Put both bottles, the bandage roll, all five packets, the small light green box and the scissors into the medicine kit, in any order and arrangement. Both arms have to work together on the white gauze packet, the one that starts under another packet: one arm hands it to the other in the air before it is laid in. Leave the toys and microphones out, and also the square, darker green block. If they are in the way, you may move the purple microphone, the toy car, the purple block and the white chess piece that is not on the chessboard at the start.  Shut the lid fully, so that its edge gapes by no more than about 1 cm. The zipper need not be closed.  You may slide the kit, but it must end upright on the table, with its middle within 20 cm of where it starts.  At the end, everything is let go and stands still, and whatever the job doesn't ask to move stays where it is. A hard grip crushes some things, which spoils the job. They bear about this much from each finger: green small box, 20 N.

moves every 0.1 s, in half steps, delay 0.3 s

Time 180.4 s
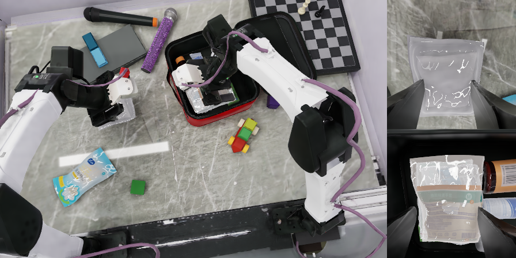C579 R508677310454587481464501593085 L443672297547587515531499405063

R476474499 L500506500
R482474500 L500506500
R484472500 L500506500
R484468502 L500506500
R484470502 L500506500
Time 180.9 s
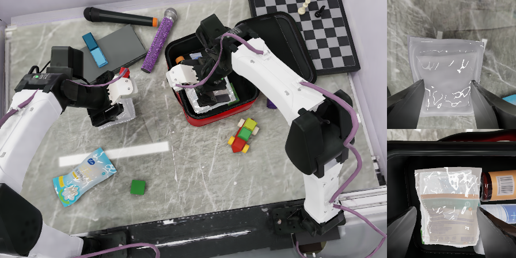C579 R505675309454586481463501593085 L443672297547587515531499405063

R486476502 L500506500
R490484501 L500506500
R490486501 L500506498
R490486503 L500506498
R490488503
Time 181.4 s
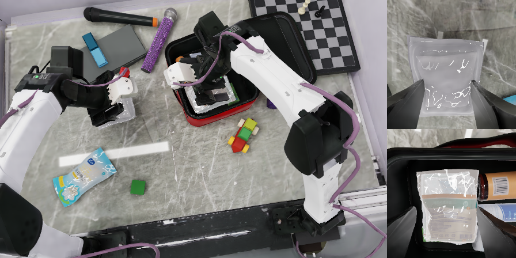C579 R504672309454586481463501593085 L443672297547587515531500405063

R494492503
hold
R504500502
R503500504
R503500504
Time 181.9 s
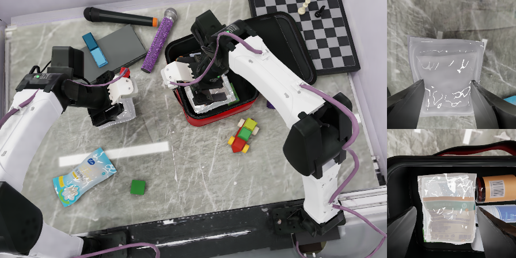C579 R502670308453586481464501593085 L443673297547587515531499405063

R503500504
R503500504
R504500502
hold
hold
hold
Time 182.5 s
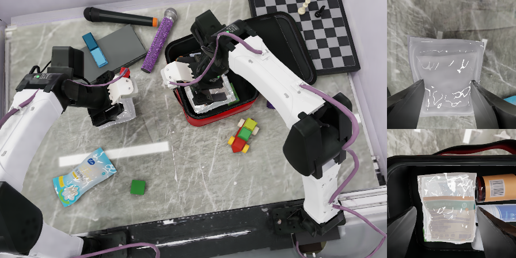C579 R503670309454587482464501593085 L443673297547587515531499405063

R500470500
R500440500
R498430500
R501420496
R508426487
R510440483492500497500
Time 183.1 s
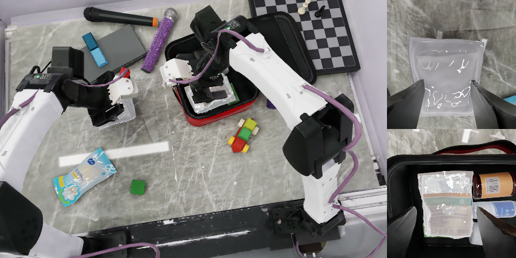C579 R502665310453587483464499593085 L443673297547587515531499405062

R508438473492502499500
R503438460492504503500
R495448459481514508500
R489456460472522513500
R483462458463530517495
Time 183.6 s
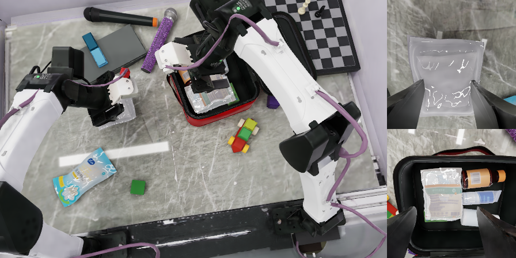C579 R502651311451586486465496593085 L443673297547587515531499405062

R480468455457534519495
R474474452453536520493
R474480450451538522500
R474480448453538522495
R474470454458540527500
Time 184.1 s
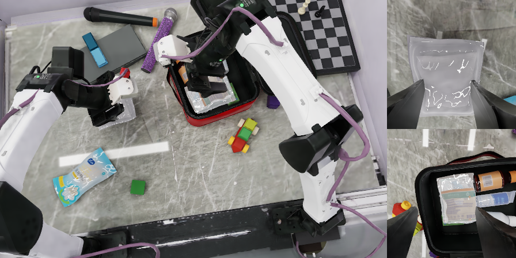C579 R500647305447582480477509597080 L443673297547587515531499405062

R469458462466542532495
R464454465467542534500
R463456473472540533495 L515480480501512496500
R462460479474536533500 L527462459501524492500
R466464484478530529500 L537450444501530490500
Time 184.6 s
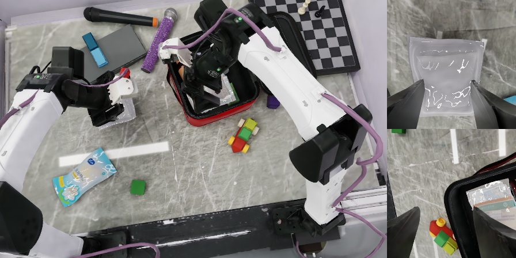C579 R498650295438573471499537593074 L443673297547587515531499405062

R468466482478528529500 L549430432502538486500
R468464482478528529500 L556412427506542483500
R470462480480526528500 L556410429507542481500
R470460480480526528495 L554410424505544478500
R468460480480526528495 L556414423503544478500
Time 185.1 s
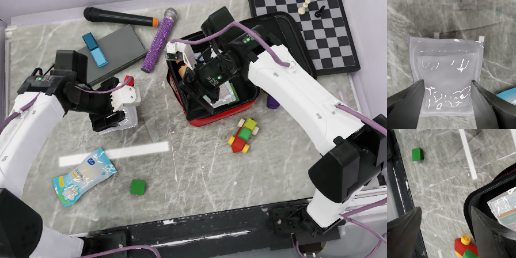C579 R494650290426562474515553583070 L446671291549587508521497402062

R471462478482524528500 L554418424501542480500
R471462478480524528500 L556410427503544480500
R467460476482524530500 L556402427505544478500
R469460476482522528500 L552404428507542479500
R467460474480524530495 L540422443505530480500
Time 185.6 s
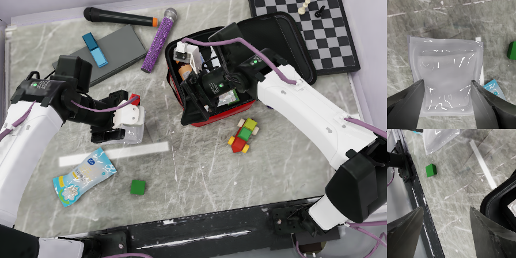C579 R492650286418553481527566570066 L454661279556583495497495400062

R465458473478528531495 L525440461504518484500
R466460467474532533492 L515456478504510488500
R466460467474536533495 L512462485503506490500
R465456475476538533494 L512464487505504491500
R464454481476542531500 L511464489505504491500
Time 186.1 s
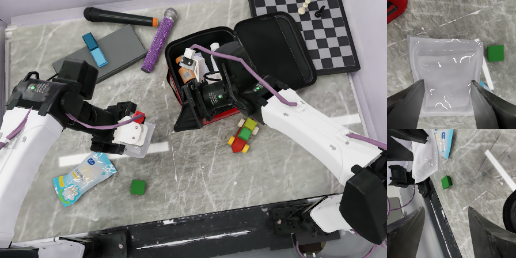C579 R489651281411544487532579552061 L460652271559579485479496402062

R466454485478544531495 L511466491505504491500
R468454486476544531500 L509474493505502495500
R472454486478542531495 L506486497
R475452493482540530500 L502500496
R480452495486536528500 L500506500
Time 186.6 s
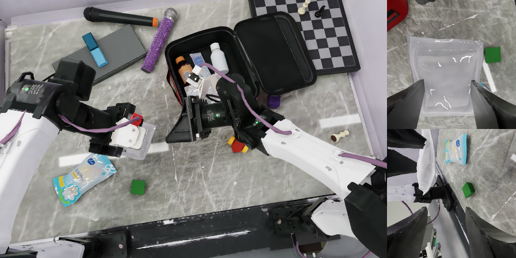C579 R484652272406534499533591525053 L461649270561578485477499403062

R486452502495528526500 L498506502
R490454503497524524500 L498506502
R492458501497522522500 L498506502
R493462495495522522500 L498506502
R493464491495522520500 L498506502
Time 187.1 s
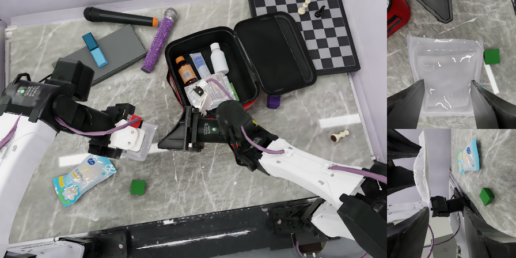C579 R479652269405528511529596504050 L462647269562577485476500403062

R495462493497520520500 L500506502
R500460500504516519500 L500506502
R503460504506512517500 L500506502
R505462507508508515500 L500506502
R506464503510506513500 L500506502
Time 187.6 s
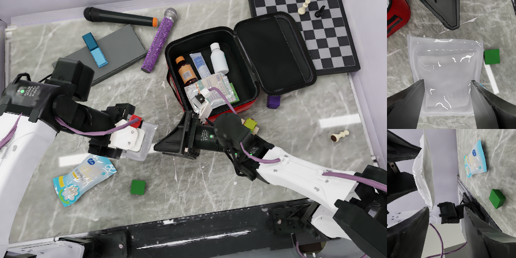C579 R477652266405526518525597493050 L462647269562577485476500403062

R506464501510504513500 L498506502
R504468501511504511500 L498506500
R502474502509502509500 L498506500
R500486502505500507500 L498504500
L498504500
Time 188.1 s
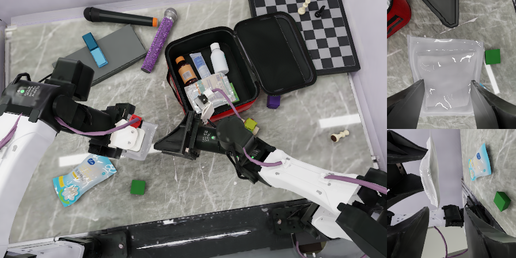C579 R478649267405523522522597493050 L462647270562577485476501403062

R500504498 L498504500
R500506498
R500508498
R500508498
R500508500
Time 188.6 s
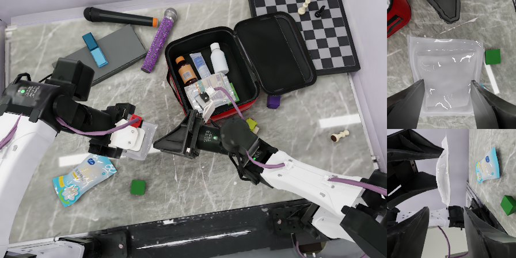C579 R478646267404517524517598497050 L462647270562577485477500403062

R500508500
R500508500
R498508500
R500508500
R477510505
R458510511
R458508511498500498500
R452490516
R455478518503504504500
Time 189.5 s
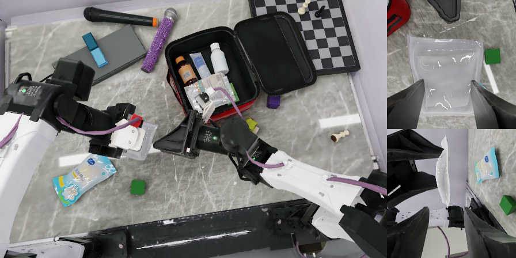C579 R477647267405519523518598496050 L462648270562577485477500403062

R453482520504504502500
R464488516
R470488516
R474490517
R472490515
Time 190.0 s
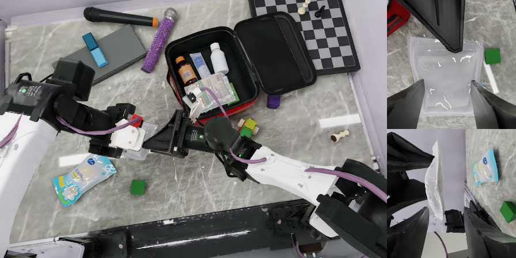C579 R470650268404520522519598495050 L462648270562577485477500403062

R470490512
R470490512
R470488514
R476488513
R482488512
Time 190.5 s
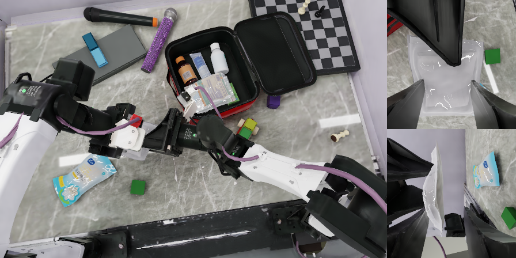C579 R467650269405520522520598495050 L462648270562577485477500403062

R487488508
R487486508502502502494
R487486508502502502494
R487486508502502502488
R489488507502502502488
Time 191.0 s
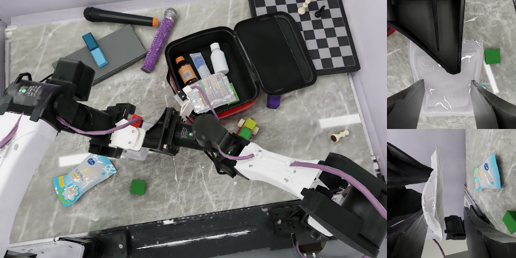C579 R465651269405520522520598495049 L462648270562577485477500403062

R495492505500500500488
R500500502500500500488
R500502502500500500488
R500502500500500500488
R502502500500500500488
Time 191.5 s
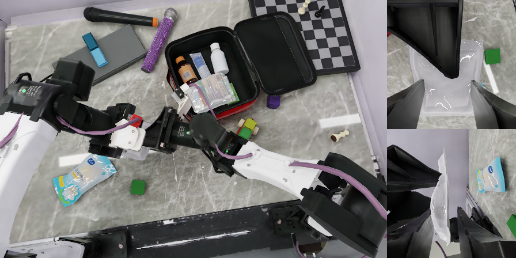C579 R463649270405519523518598496031 L462648270562577485477500403062

R502498500500500500489
R502498500500500500491
R500498500500500500493
R500500500500500500495
R500498498500500500495
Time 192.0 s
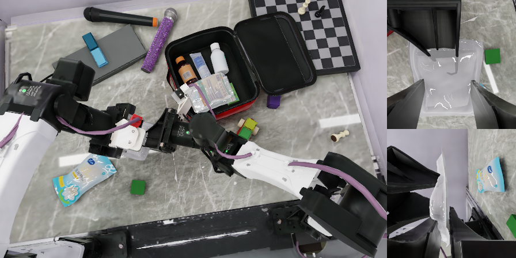C579 R463649270405519523519598495011 L462648270562577485477500403062

R502498500500500500495
R502500500500500500504
hold
hold
hold
hold
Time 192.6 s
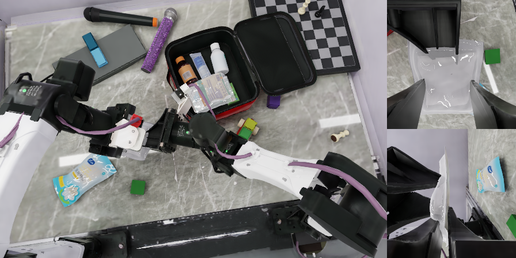C579 R463649270405519523519598495008 L462648270562577485477500403061

L500498500500500498517
L500498500500500498517
L500498500500502498514
hold
hold
hold
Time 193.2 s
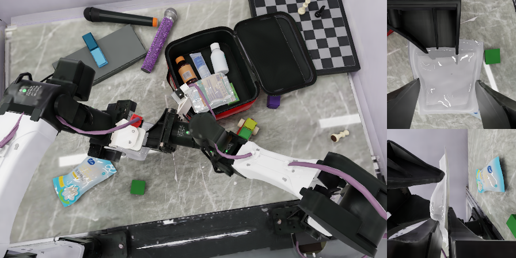C579 R463649270405520523519598495008 L462648270562577485477500403077

hold
L481478504504502497500
L459458509509500495500
L460458511509500495500
R519498523502504496500 L459462507508494497500
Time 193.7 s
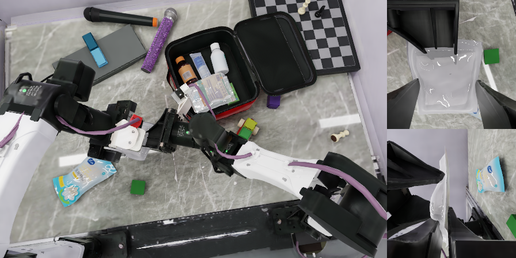C579 R463649270405520523519598495008 L461648269562577484476499403077

R536498547503510490500 L466474496506490499500
R552498567504514486500 L463474491506484499500
R562492581506516485500 L455474488504476502500
R562490579506514483500 L452476482499470504500
R559490572506510483500 L452482478493466505500
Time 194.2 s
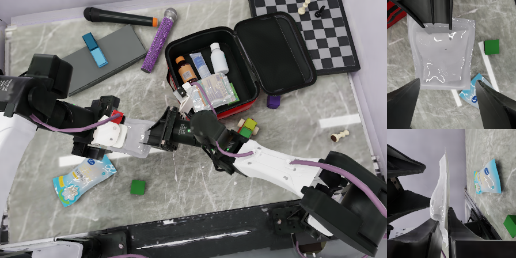C579 R465650274406522526521598494008 L454643271563577488480502402077

R556488570506508483500 L451490476491462507500
R555484572508508483500 L447494475491460509500
R555480572508508485500 L445494475495460509500
R555480572508508483500 L442492480499460510500
R555480572508508483500 L442494484501458510500
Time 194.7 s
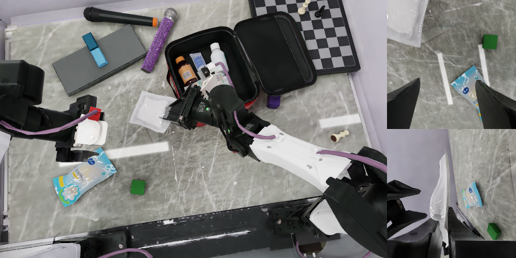C579 R478651290413532537531595491008 L445641269563577498496500400077

R555480572508508483500 L441496488502458512500
R556482570508508483500 L441498488502458512500
R558484570508508483500 L441498490502458512500
R557488572508508483500 L439498492504458513500
R557492574506508483500 L447522485505464507500
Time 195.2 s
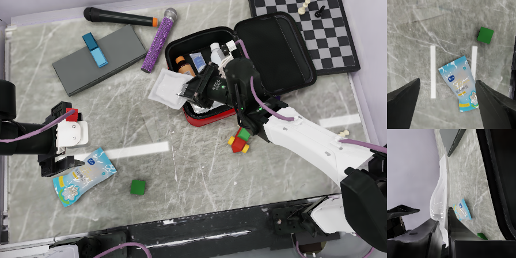C579 R489651305421540546540591490008 L436640264560579509519497402077

R557498576505510480500 L456544480508472503500
R557506576503510480500 L463562475508476499500
R552516567501510480500 L466566480512480498500
R547522558499508480500 L466568484517482496500
R538520549500508484500 L471558492521486497500
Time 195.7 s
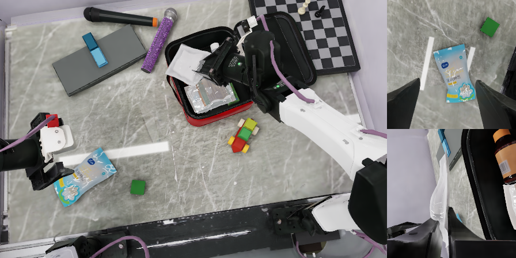C579 R500646319429543555546588491009 L427645258556581519539495408077

R533524543500506486500 L473560492523488497500
R529530540502508486500 L472560494525488495500
R527530538502506488500 L473558492523490497500
R522550533501506490500 L471558492523490497508
R517558528501504492500 L472554496523492497508
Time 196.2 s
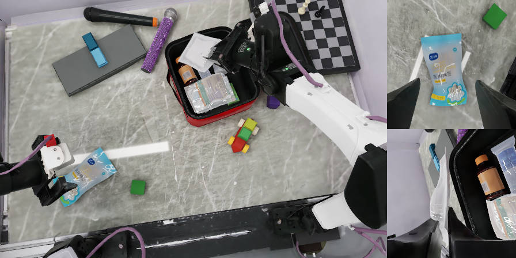C579 R507648328435549558553584489009 L422660251556579526551492414077

R513564526 L474552497523492497506
R512558520 L480542501520494499500
R510556513 L487524508516498500500
R511550511 L492510515514502502500
R509546511 L494502515512502502500
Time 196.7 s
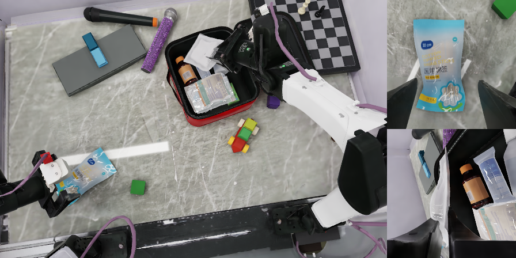C579 R509656331438552559556582486009 L417672245557575535558494419084

R509542511 L496502514510500501500
R509540509 L496500512508500501500
R509536509 L497502510506500501500
R509536509 L499500506
R509538507 L499502504
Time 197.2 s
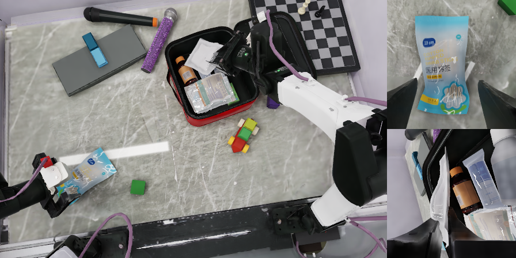C579 R509663332439552559556582486009 L416674245556573538558498419084

R509534507
R509530505
R509524507
R509524505500500498517
R509524505500500498517
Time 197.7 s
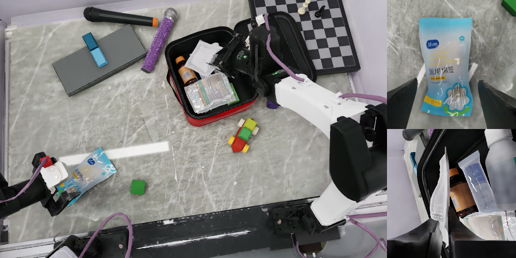C579 R509665332438551560556582487009 L416674247556573540558500419084

R510524503500500498515
R510522503
R506514501
hold
hold
